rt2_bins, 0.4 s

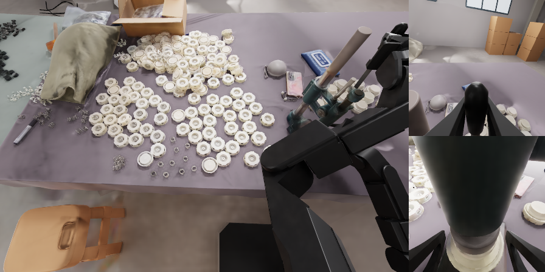R 533 -55 86, 79 52 -34, 55 -83 1, 77. L 624 -87 406, 96 -27 -9, -26 -96 12, 26. Camera 191 357 699, 44 5 -90, 5 -100 -3

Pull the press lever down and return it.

0 128 128 128 128 128 128 57 132 129 127 125 133 128 255
